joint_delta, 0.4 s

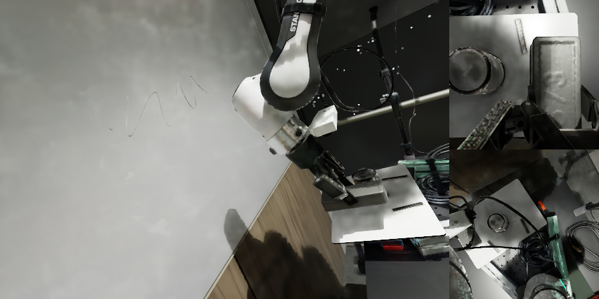R joints -4 3 22 -144 3 123 12, 322 128 139, -42 -5 -91, -8 100 -2, 49. Camera 218 609 435, 60 -78 -18, -76 -49 -42

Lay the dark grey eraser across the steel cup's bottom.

R436366426427552447479459
